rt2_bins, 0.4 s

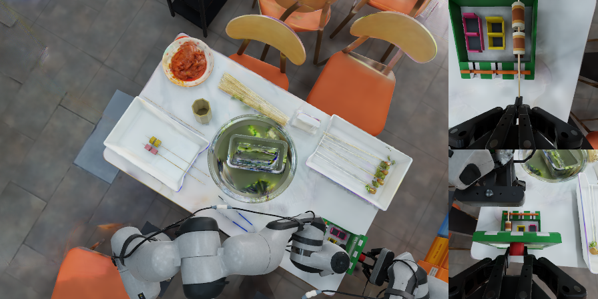R 419 -423 187, -3 42 -91, 100 9 1, 27. L 359 -234 73, 0 9 -100, -100 -7 -1, 2. Camera 352 144 1475, 12 8 -99, 52 -85 0

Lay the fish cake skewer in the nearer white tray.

0 128 128 128 128 128 128 182 127 142 154 106 126 128 255
